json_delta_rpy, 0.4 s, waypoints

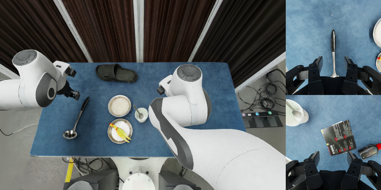R 410 -188 179, -3 -4 -100, 63 -77 1, 58. L 462 311 179, 0 0 -100, -29 -96 0, 45. Camera 194 -50 893, 37 1 -93, 3 -100 0

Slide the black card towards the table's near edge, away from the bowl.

{"right": {"position": {"x": 13.1, "y": -22.1, "z": -108.5}, "rotation": {"roll": 2.5, "pitch": -1.8, "yaw": -1.0}}, "left": {"position": {"x": 0.2, "y": 0.0, "z": 0.1}, "rotation": {"roll": 0.1, "pitch": 0.0, "yaw": 0.0}}}
